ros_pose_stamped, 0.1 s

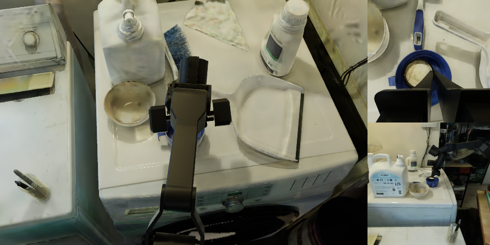R 572 100 74, 40 9 -91, 35 -94 6, 1. Camera 160 6 784, 49 13 -86, 26 -97 0
pose: {position: {x: 0.5716, y: 0.0997, z: 0.0739}, orientation: {x: -0.961, y: -0.179, z: -0.211, w: 0.008}}
gripper: {position: 0.0013}

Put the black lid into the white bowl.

pose: {position: {x: 0.5729, y: 0.1440, z: 0.1025}, orientation: {x: -0.946, y: -0.186, z: -0.264, w: 0.025}}
gripper: {position: 0.0000}
